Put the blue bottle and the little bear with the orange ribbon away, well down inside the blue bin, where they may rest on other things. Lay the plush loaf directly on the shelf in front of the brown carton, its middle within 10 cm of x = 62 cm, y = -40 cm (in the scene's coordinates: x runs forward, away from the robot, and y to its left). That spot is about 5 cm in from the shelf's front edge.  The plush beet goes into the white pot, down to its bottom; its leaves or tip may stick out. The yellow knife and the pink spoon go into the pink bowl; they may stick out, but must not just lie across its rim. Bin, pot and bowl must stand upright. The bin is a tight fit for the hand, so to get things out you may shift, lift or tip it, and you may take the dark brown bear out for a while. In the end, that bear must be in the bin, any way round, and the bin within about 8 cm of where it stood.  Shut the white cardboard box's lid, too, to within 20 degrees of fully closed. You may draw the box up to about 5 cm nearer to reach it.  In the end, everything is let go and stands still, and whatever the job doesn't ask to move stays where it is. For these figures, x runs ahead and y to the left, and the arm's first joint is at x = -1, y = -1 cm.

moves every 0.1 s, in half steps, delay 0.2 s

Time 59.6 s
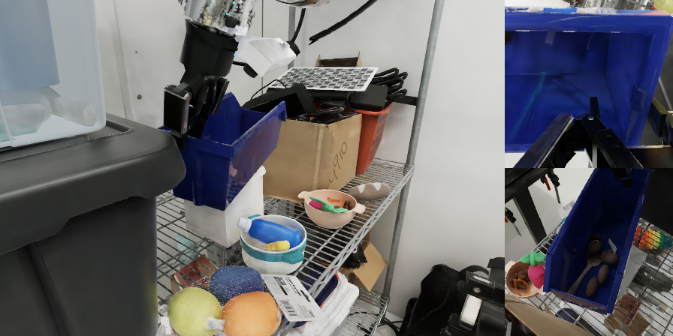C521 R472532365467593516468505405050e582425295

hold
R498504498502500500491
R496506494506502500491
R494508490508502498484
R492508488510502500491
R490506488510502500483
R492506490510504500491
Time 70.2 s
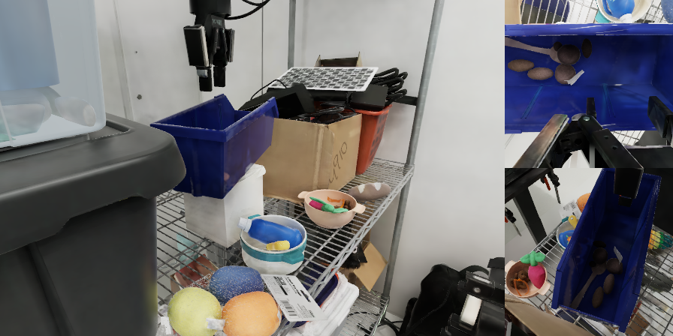C521 R481515394498600503469503405056e569453309

hold
hold
R510512518502510504500
R520526538504522508500
R532550568506536514500
R541572584506546518500
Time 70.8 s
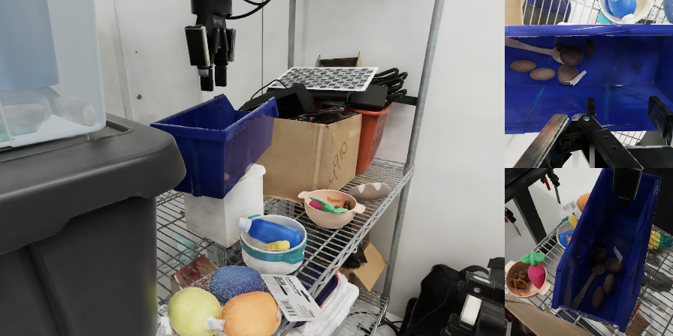C521 R481515395498600504467503406056e570454309

R536596570502540516500
R522612550500528512500
R504616526498518510500
R490614514498510508500
R486594504498508508500
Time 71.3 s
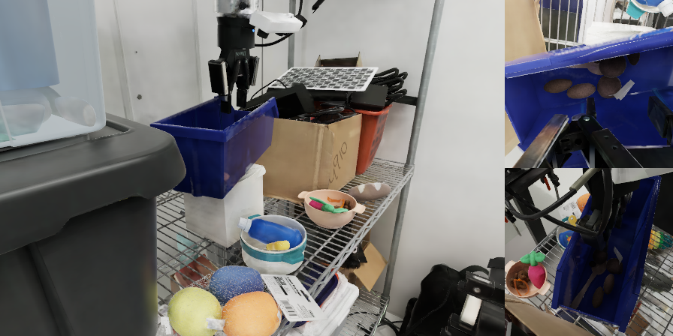C521 R489529410493599509450505414056e574456314

R486572502498508508500
R488554502500508506500
R490546500500508506500
R490544500500506506500
R490546500500506506500
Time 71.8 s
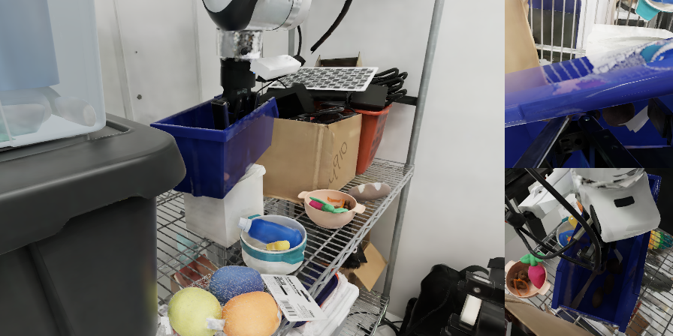C521 R489546411493599509449504414056e573463316

R490534500500506506500
R492522500500506506500
R492510500500506506500
R492504500500506506500
R492502500500506506460
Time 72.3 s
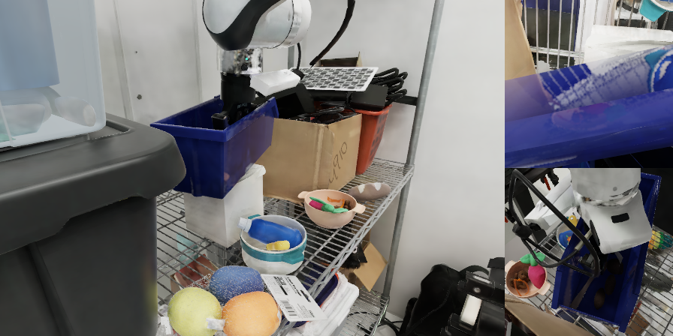C521 R489552411493599508449503414056e572465316

R492502500500506506460
R494504498500506504460
R498504496500504502460
R500502496500502500468
R502500496498502500478
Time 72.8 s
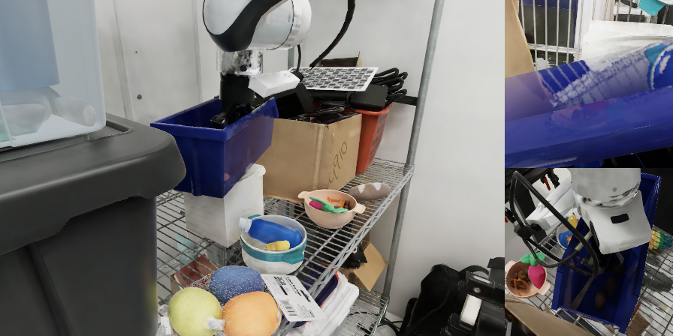C521 R487552411491599509447503415027e572466316

R502500494498500500481
R502500494498500498481
R502500496500500498481
R502498496
R502498496
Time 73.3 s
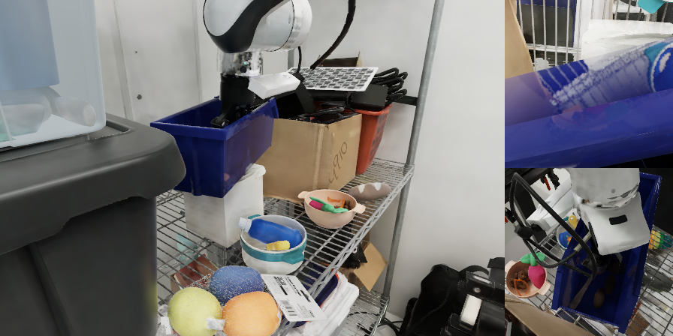C521 R487553411490599509446502416018e572465316

R502500496
hold
R502478498
R500458498
R500432498
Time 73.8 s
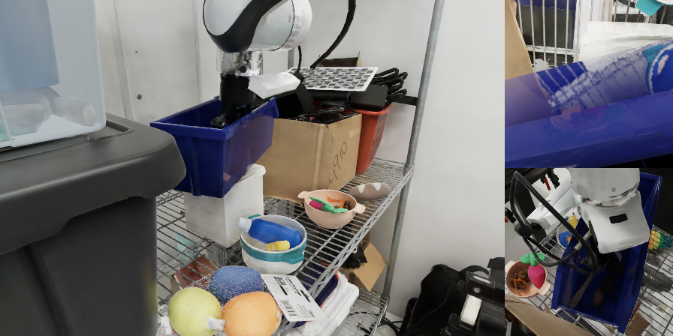C521 R487552411490599509446502416018e572464316

R502410496
R504388490
R504374486
R504364482
R502358480
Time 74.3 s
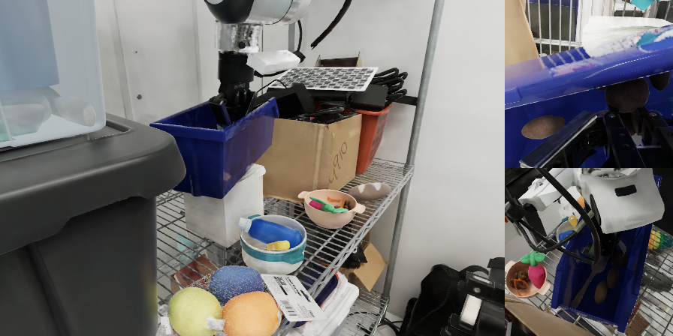C521 R487540411490599510446504416018e573459315

R500378482
R498398484
R496440492
R494472496
R494494500
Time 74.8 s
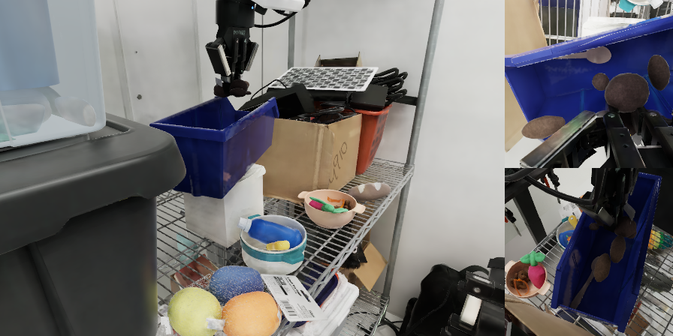C521 R488516408491599511446504416018e575450311

R494500502
R494500502
R492498504
R490496506
R492492508
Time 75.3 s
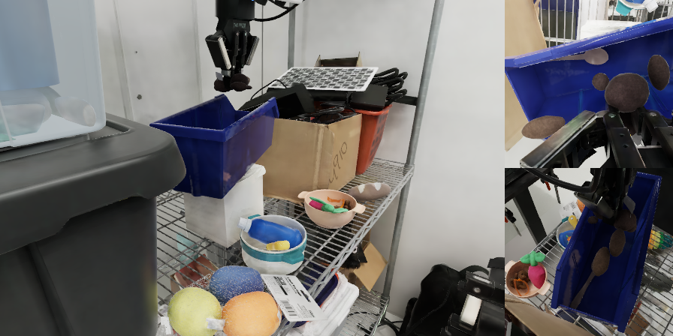C521 R488515407492599509446504416018e575449311

R496492508
R498494506
R500496504
hold
hold
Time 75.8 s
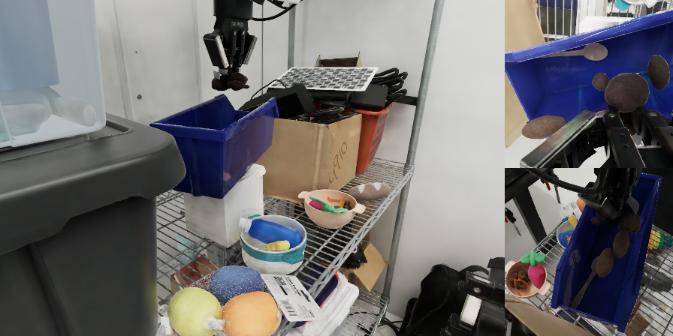C521 R487514408491599509446503416018e574452312

hold
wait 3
R534492490
R566482484
R618482479
R662482473
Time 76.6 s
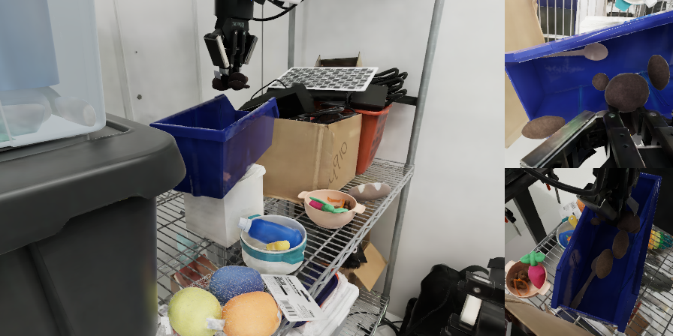C521 R488514408491599509446503416018e575450312

R694490465
R710502455
R712524457502506500490
R704536467506514502490
R692550491512526506490
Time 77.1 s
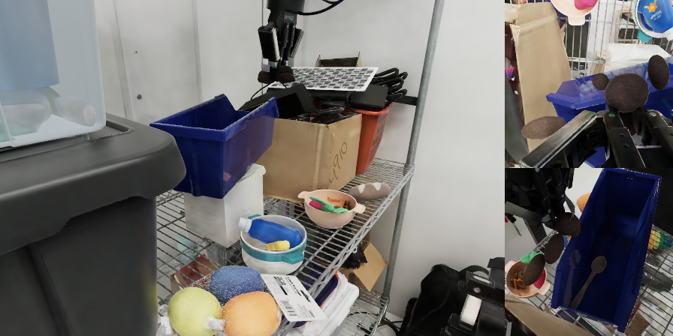C521 R514512410490599509446502416018e590431308

R684560511518536510490
R674566531522544512490
R668570541524548512490
R658572549524552512490
R650570553524552514490
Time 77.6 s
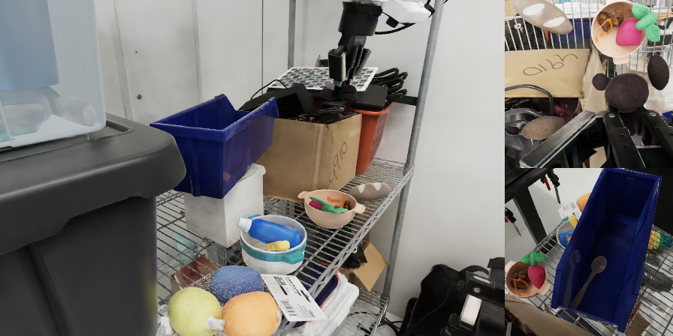C521 R548523417488598518431505427018e603421303

R632578561522546512490
R620586569518538510490
R600600577514528508490
R583608585512522506490
R569612596510514504490
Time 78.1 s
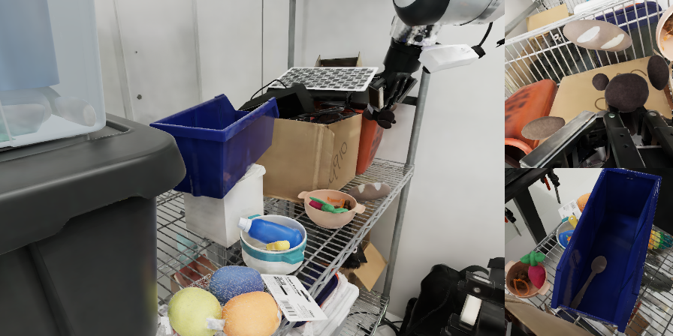C521 R575538429490594533414508449018e608424308

R559614604508508504490
R555616610506504502490
R553616612506502502490
R547614608508500502490
R539612600506500502490
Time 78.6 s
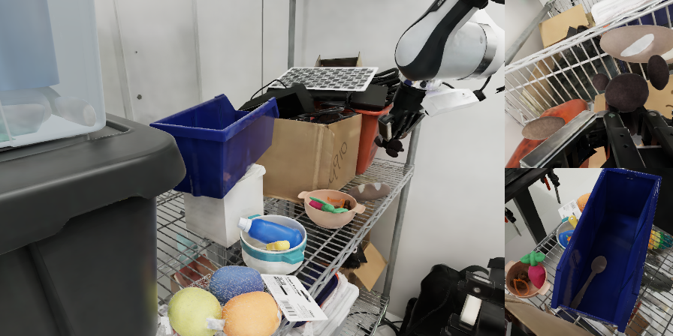C521 R588559443491593535411508456018e611440322

R523598578506498502490
R512584560
R500568542
R496558534
R496552528
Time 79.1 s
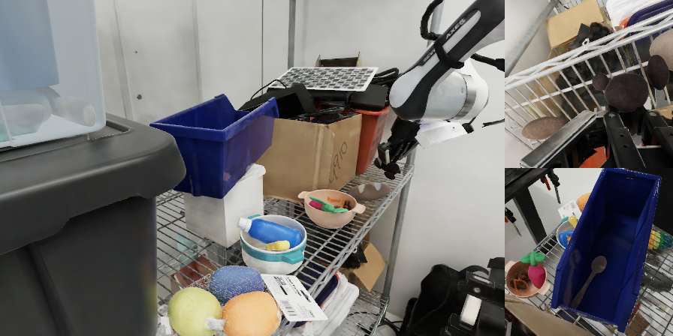C521 R595579455491593536410508456018e613462332

R498552524
R500536518
R500520514
R500506512502500500522
R500496510502500500522
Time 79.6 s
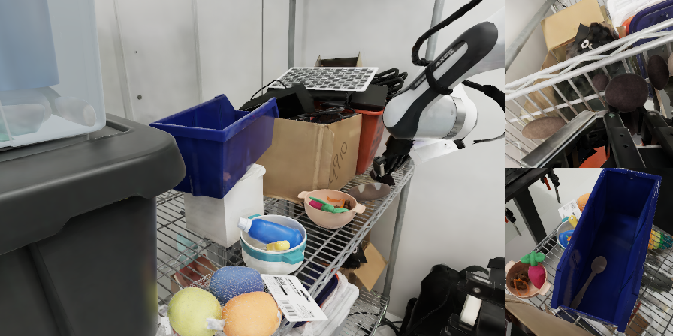C521 R594589458490592537410508456018e613473334

R500494508502498500522
R500496504500498500513
R502500500
R502504498
R502504498
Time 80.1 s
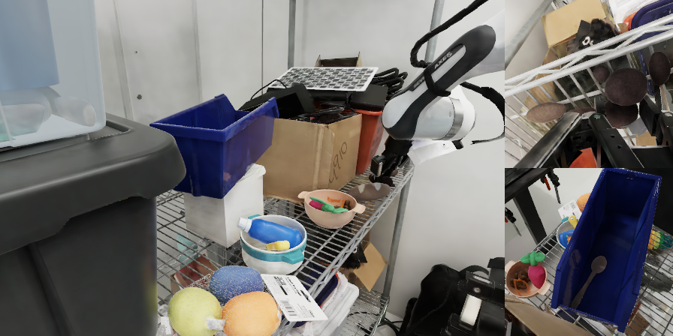C521 R594588460490592538411508456040e613475334

R502504498
hold
hold
hold
hold
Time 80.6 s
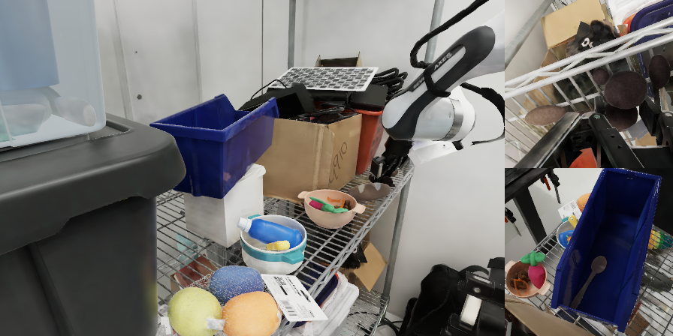C521 R594589459490592537411508456040e613474334

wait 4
R500468498
R502436498
R500396490
R496368476
R474372430
R453386388494502500500
R429420346492502498500
R415446321494504498500
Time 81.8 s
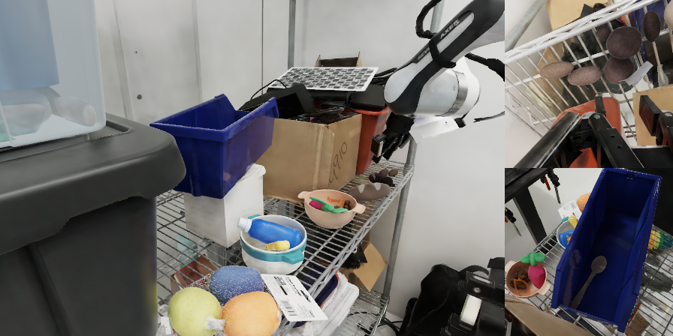C521 R592572461489591540411509455040e613463332

R413462307496506498500
R421468305498508496500
R427466312498498494500
R429460320498486490500
R445462358496470486500
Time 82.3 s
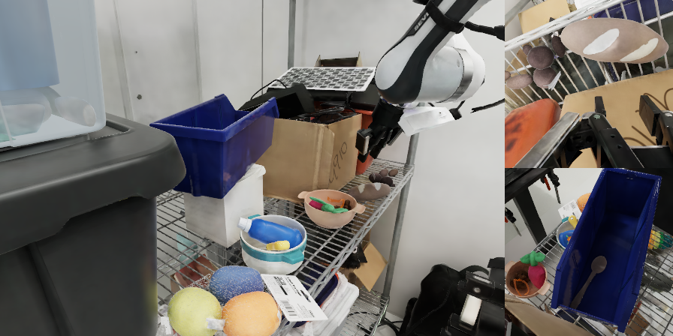C521 R572565436487592537412507452040e604442322

R461466396496456482500
R480472434496444480505
R490482456494438478505
R492486468494436478507
R488488476494436478500
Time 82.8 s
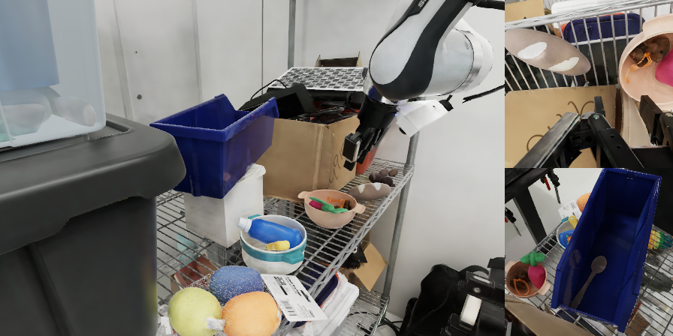C521 R557561416486594531428512432043e600431313

R482490482492434478500
R478490484492434478500
R474492488494434478500
R474498492494434478500
R474504494494434478506
